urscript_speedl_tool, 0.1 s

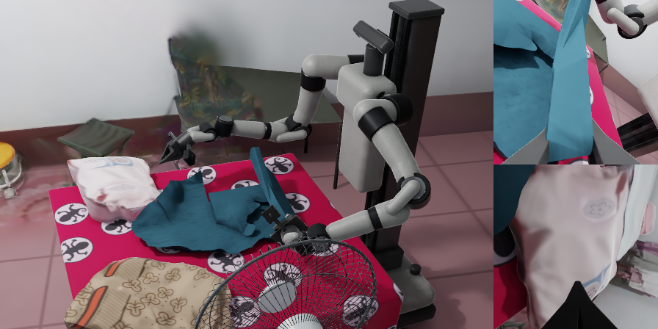R -295 1134 1680, -78 53 -33, -49 -85 -21, 0. L 122 1174 1414, -8 20 98, 74 -64 19, 21. Camera 1275, 0 56 83, 100 0 0

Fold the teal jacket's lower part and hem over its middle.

speedl(in_tool([0.000, 0.000, 0.000, 0.00, 0.00, 0.00]), a=5) # right
rq_move(255) # right
speedl(in_tool([-0.037, 0.016, 0.010, -0.08, 0.05, -0.45]), a=5) # left
rq_move(255) # left
